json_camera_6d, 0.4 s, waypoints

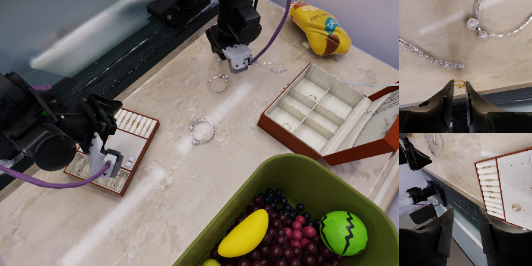R -184 -41 577, 64 -9 76, -46 75 48, 39. L 58 -247 782, 0 43 90, -91 37 -18, 19. Camera 622, 0 -45 -89
{"right": {"position": [-0.184, -0.041, 0.577], "rotation": [0.614, 0.660, -0.434, -0.463, 0.746, 0.479], "gripper": 0.039}, "left": {"position": [0.058, -0.247, 0.782], "rotation": [0.417, 0.819, -0.394, -0.909, 0.375, -0.183], "gripper": 0.019}}

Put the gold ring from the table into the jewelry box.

{"right": {"position": [-0.184, -0.041, 0.577], "rotation": [0.614, 0.659, -0.434, -0.463, 0.746, 0.478], "gripper": 0.040}, "left": {"position": [0.091, -0.246, 0.743], "rotation": [0.470, 0.766, -0.438, -0.882, 0.425, -0.204], "gripper": 0.015}}
